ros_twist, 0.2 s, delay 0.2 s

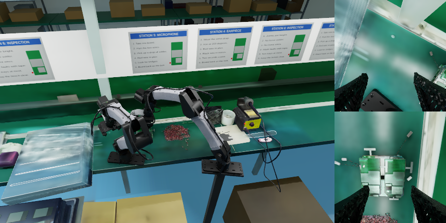R 213 192 57, -9 23 -97, 97 24 -3, 74. L 117 364 88, 26 23 -94, 67 -74 0, 79. Camera -668 -41 902, 77 9 -63, 11 -99 0

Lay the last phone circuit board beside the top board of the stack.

right_twist: {linear: {x: -0.001, y: 0.000, z: -0.003}, angular: {x: -0.01, y: 0.01, z: 0.00}}
right_gripper: {position: 0.094}
left_twist: {linear: {x: 0.000, y: 0.000, z: 0.000}, angular: {x: 0.00, y: 0.00, z: 0.00}}
left_gripper: {position: 0.080}
